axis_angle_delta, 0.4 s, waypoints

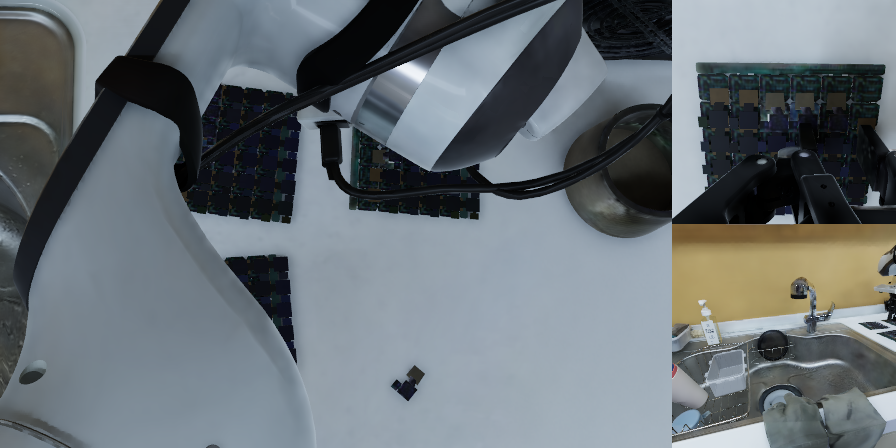R 706 -359 18, 0 0 -100, 100 -8 0, 30. Camera 453 -208 699, 23 -13 -97, -3 -99 12

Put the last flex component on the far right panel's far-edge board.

position: -0.1 0.1 0.5; rotation: 0.86 0.14 -0.48 0.3; gripper: 3.0
